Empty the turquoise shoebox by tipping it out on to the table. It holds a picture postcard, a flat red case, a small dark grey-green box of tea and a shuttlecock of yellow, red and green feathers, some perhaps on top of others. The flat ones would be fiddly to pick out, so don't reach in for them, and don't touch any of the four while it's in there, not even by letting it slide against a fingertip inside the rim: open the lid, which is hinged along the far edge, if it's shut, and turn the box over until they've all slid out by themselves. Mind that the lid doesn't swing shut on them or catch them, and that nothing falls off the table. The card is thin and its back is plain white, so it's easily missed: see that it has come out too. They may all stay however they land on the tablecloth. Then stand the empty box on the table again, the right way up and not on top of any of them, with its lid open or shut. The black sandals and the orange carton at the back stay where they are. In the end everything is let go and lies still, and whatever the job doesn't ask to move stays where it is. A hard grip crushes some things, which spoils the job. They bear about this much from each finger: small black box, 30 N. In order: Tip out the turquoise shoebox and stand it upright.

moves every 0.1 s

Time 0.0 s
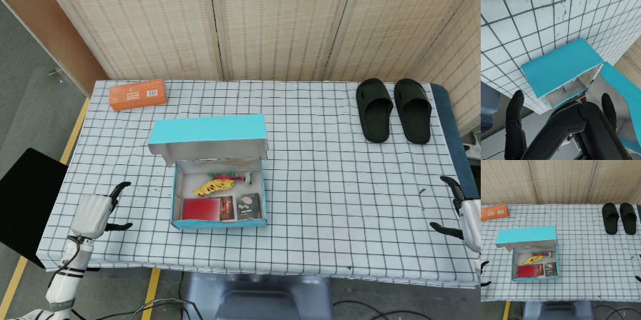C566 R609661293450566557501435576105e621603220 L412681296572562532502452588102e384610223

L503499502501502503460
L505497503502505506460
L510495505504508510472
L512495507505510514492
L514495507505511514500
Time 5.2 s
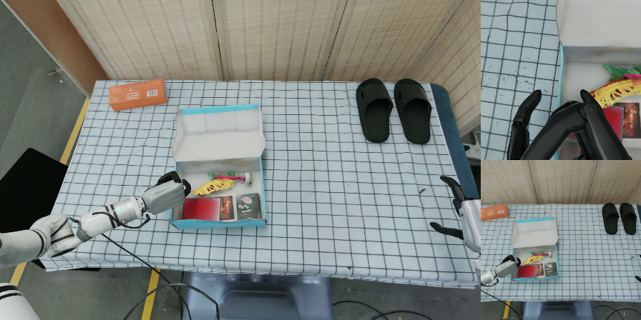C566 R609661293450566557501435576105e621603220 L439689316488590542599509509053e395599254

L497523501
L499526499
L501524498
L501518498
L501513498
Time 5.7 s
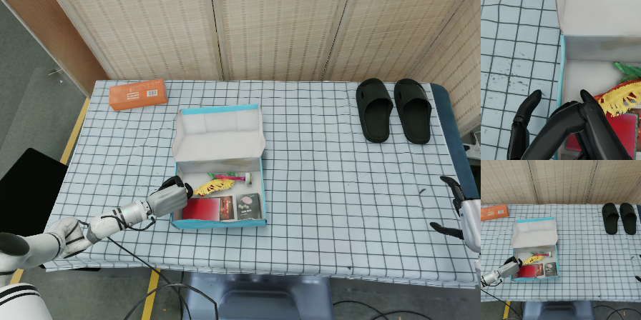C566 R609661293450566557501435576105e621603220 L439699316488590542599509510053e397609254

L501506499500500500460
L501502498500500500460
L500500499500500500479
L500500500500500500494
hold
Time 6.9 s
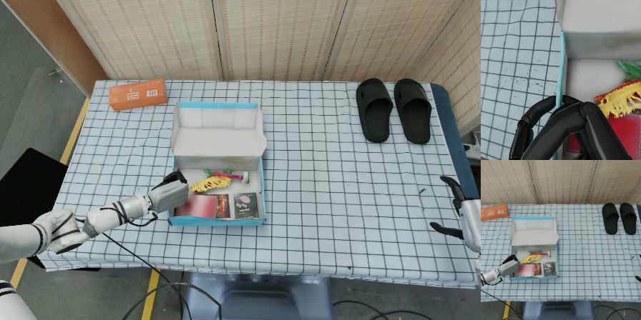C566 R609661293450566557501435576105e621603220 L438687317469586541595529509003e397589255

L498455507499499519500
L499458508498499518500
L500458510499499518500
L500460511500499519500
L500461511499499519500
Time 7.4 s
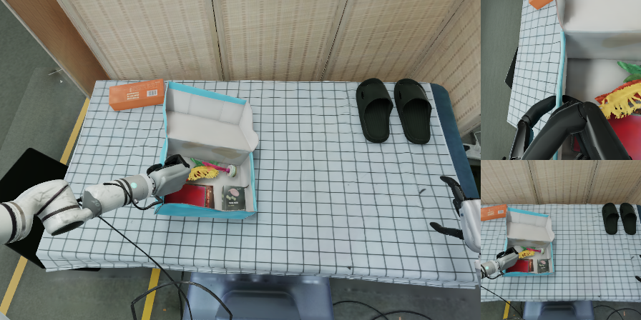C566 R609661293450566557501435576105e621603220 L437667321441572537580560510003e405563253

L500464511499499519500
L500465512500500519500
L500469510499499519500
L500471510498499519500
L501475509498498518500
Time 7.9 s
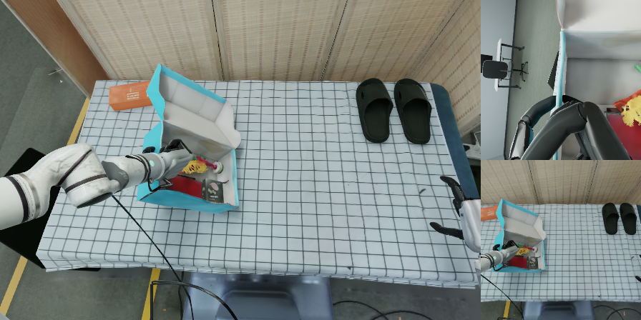C566 R609661293450566557501435576105e621603220 L437652326420549534554583509003e418552254

L502478509499499519500
L503482506498499519500
L502485505498499519500
L502489504498499519500
L502493503498498520500
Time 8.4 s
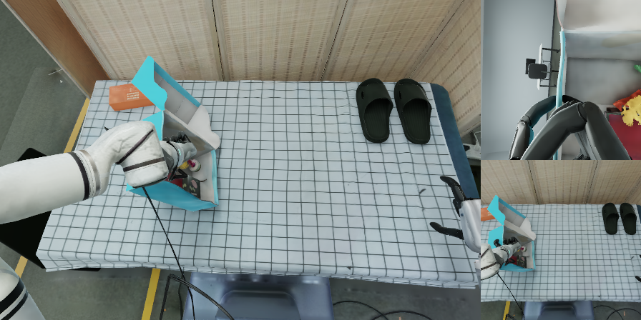C566 R609661293450566557501435576105e621603220 L438644329407521531524597507003e434552261

L501497502498498520500
L502500501498499520500
L501504500497499520500
L502506500497499520500
L501503499497499520500
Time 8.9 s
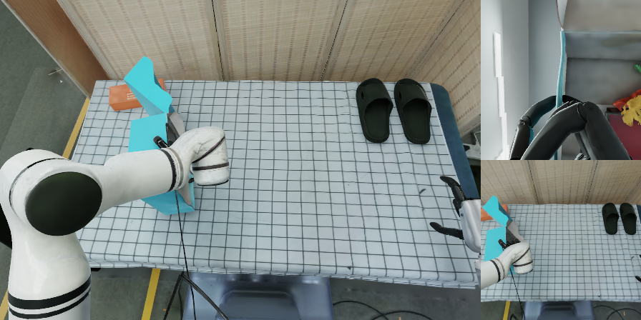C566 R609661293450566557501435576105e621603220 L440646329405490529490599502003e454562269

L500500498498499520500
L495500497498499520500
L492501497497500520500
L489501497496500520500
L488500497496499520500
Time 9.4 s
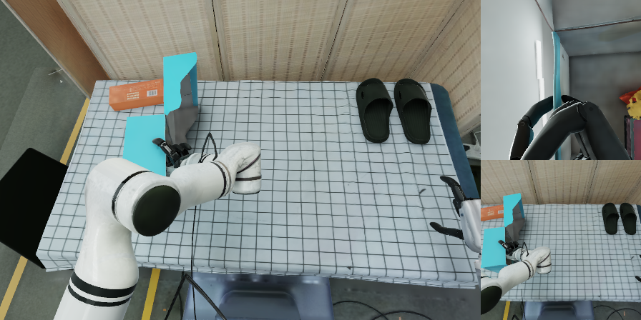C566 R609661293450566557501435576105e621603220 L437646329413460530458591497004e469576271

L487500496497499520500
L486501496497499519500
L481502496497500518500
L476502495498500517500
L468498493498500512500
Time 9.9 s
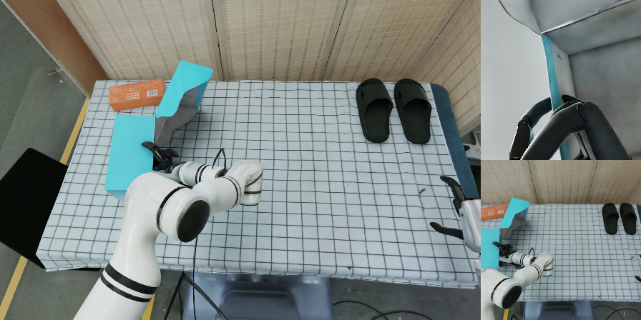C566 R609661293450566557501435576105e621603220 L429647327428438531434575494005e473589272

L463494493498499507500
L470493495498499505500
L471483496500500499500
L467473496502500494500
L467458496503500490500
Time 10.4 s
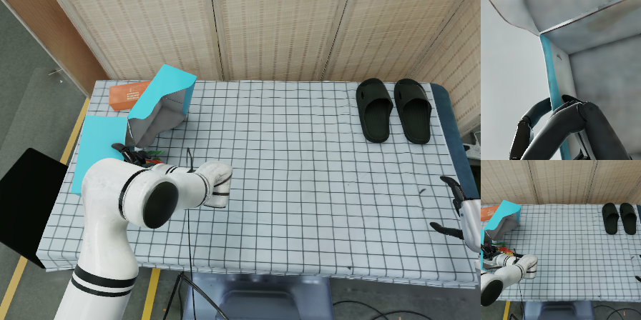C566 R609661293450566557501435576105e621603220 L413640324426441532436576493005e463577273

L474454497503500487500
L482455498504500484500
L487460499504500482500
L491469499503500483500
L494476499504499485500
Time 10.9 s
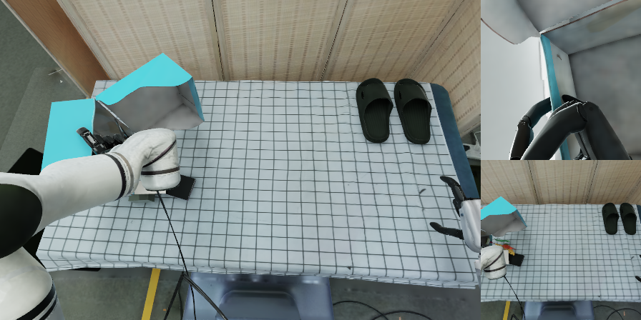C566 R609661293450566557501435576105e621603220 L405622323412462530460591497005e445550261

L497487499503499492500
L498494500
hold
hold
hold
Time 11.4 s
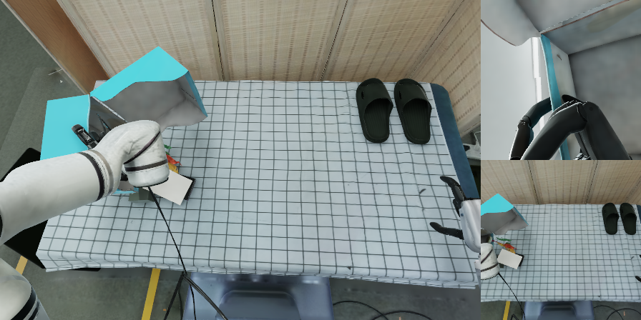C566 R609661293450566557501435576105e621603220 L405620323410466529464593498005e441547258

hold
hold
hold
hold
hold
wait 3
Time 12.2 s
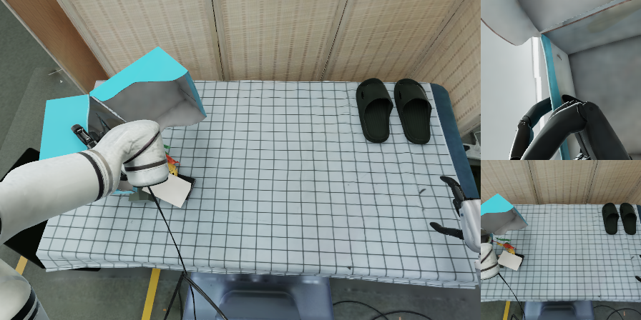C566 R609661293450566557501435576105e621603220 L405620323410466529464593498005e442548259

L505501505498500504500
L511502511496500509500
L517504515494500512500
L519503517494500515500
L519502517494500516500
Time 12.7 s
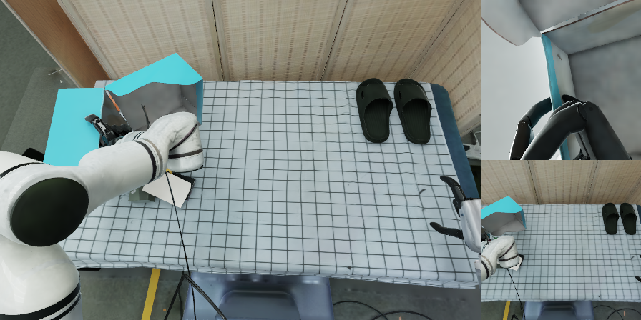C566 R609661293450566557501435576105e621603220 L411620330419452533446584491005e453557266

L520503516494500516500
L519502515494500515500
L517502513495500514500
L511502508498500509500
L508503506498500508500
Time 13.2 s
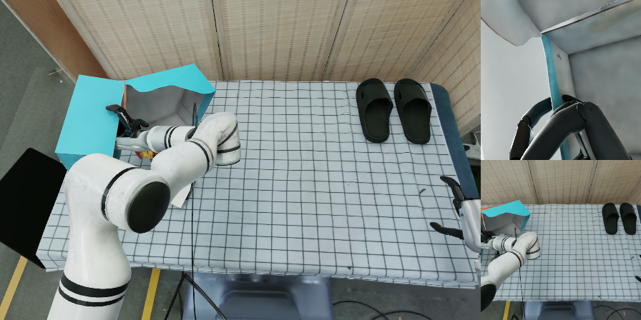C566 R609661293450566557501435576105e621603220 L420621337431438538429569485005e466573272

L508501507497501509500
L508502506497501509500
L506501505498501507500
L503501502499500504500
L504500503499500505500
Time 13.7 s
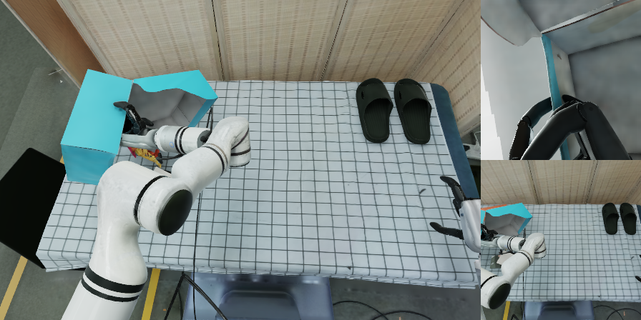C566 R609661293450566557501435576105e621603220 L423621339439432542422560483005e470581272

L505501504498500506500
L505502504498501506500
L505502503499501506500
L502501502500501504500
L500500500
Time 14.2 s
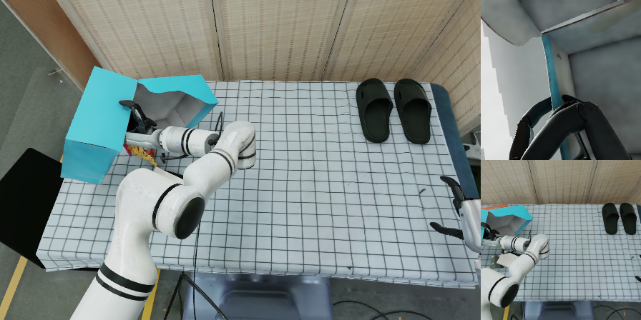C566 R609661293450566557501435576105e621603220 L425622341445429544417553483005e472588272

hold
hold
hold
hold
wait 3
L513499496500502504500
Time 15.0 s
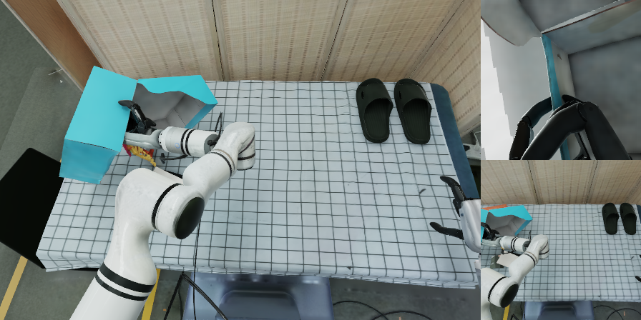C566 R609661293450566557501435576105e621603220 L425622341446428544416552483005e473589272

L525498491501504508500
L533501487501505511500
L533502486502505512500
L531502487502505511500
L531504486502506512500
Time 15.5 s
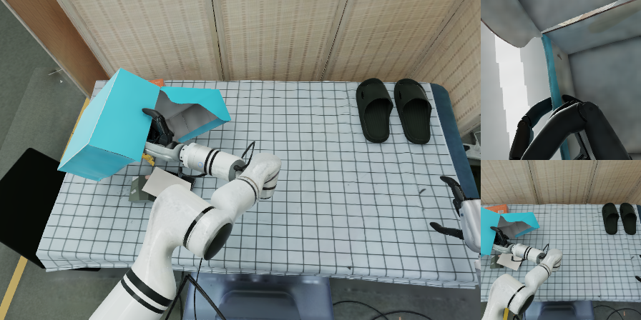C566 R609661293450566557501435576105e621603220 L441622335464418545407537493005e482597267

L532506484503506513500
L521507489501504509500
L497503502500502503500
L481500510
L478500511
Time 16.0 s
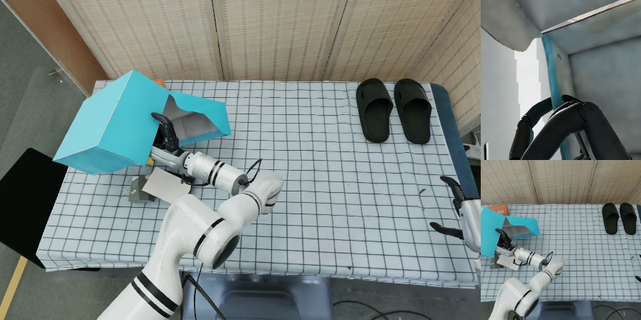C566 R609661293450566557501435576105e621603220 L443623334475414545404528499005e484602265

L483501509
L489501506
L491500504
L491500504
L491500503
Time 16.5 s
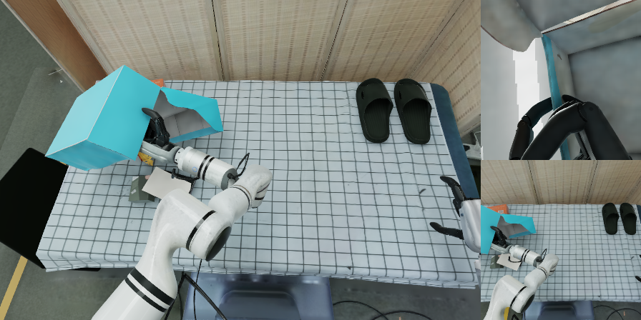C566 R609661293450566557501435576105e621603220 L438623337475414545404528499005e481602267

L492501503
L492501503
L492500503
L492500502
L495500501
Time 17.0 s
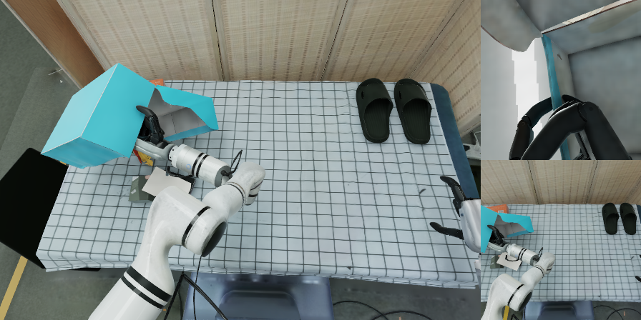C566 R609661293450566557501435576105e621603220 L434623339475414545404528499005e479601269

L498501500
hold
hold
hold
hold
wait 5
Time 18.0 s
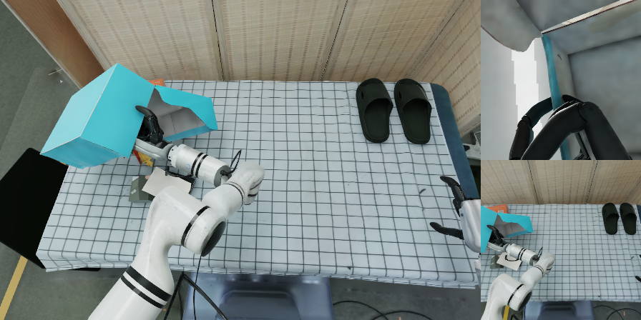C566 R609661293450566557501435576105e621603220 L434623339475414545404528498005e479599269

L497491491500499498500
L494482483500498496500
L491475474499497494500
L489474468498497493500
L489480469498497493500
